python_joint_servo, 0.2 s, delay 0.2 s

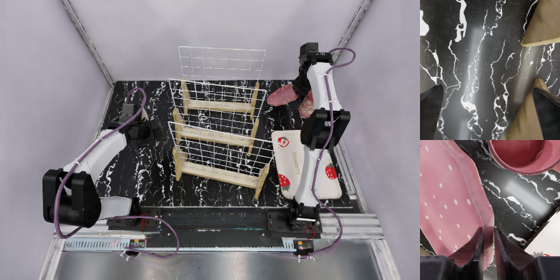R joints -3 135 139 -71 21 45, 516 -370 154, 36 -37 -86, -79 -62 -6, 10. L joints -6 74 49 -32 4 -24, 292 252 97, 52 -13 -84, 21 -94 27, 88. Camera -142 -5 854, 51 3 -86, 4 -100 -1
right.servo_j([-0.053, 2.351, 2.422, -1.243, 0.367, 0.789])
right.gripper.move(0.010)
left.servo_j([-0.106, 1.299, 0.848, -0.566, 0.077, -0.413])
left.gripper.move(0.088)

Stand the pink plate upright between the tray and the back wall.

right.servo_j([-0.046, 2.450, 2.462, -1.058, 0.319, 0.870])
right.gripper.move(0.000)
